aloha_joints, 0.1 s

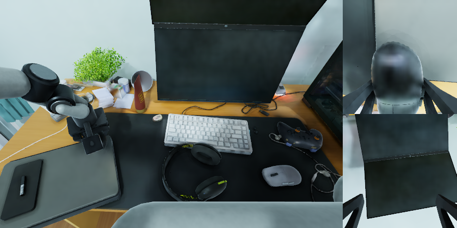R joints 29 51 125 -140 41 -78 -90, 243 -249 421, 92 14 -36, -10 99 13, 89. L joints -80 70 -93 -98 -36 -30 -45, 411 306 90, 11 6 -99, -46 89 0, 55. Torso joints 560. Base. Camera 64 59 533, 72 0 -70, 0 -100 0
[-1.392, 1.214, -1.625, -1.710, -0.634, -0.531, -0.777, 0.61, 0.509, 0.885, 2.190, -2.452, 0.712, -1.368, -1.577, 0.99, 0.560, 0.000, 0.000, 0.000]

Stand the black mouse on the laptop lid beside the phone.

[-1.422, 1.357, -1.781, -1.837, -0.746, -0.485, -0.688, 0.15, 0.509, 0.885, 2.190, -2.452, 0.712, -1.368, -1.577, 0.99, 0.560, 0.000, 0.000, 0.000]
